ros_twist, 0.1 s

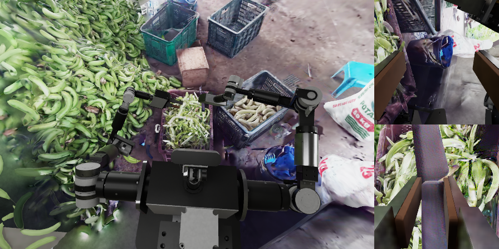R 586 -47 455, 45 38 -81, 11 -92 -37, 16. L 527 100 492, 0 -94 -35, -14 -34 93, 52. Camera -198 18 1527, 50 2 -87, 6 -100 1

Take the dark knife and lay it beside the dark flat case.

right_twist: {linear: {x: -0.096, y: 0.061, z: 0.069}, angular: {x: 0.39, y: -0.08, z: -0.18}}
right_gripper: {position: 0.009}
left_twist: {linear: {x: -0.051, y: -0.121, z: -0.001}, angular: {x: -0.11, y: 0.01, z: -0.04}}
left_gripper: {position: 0.051}
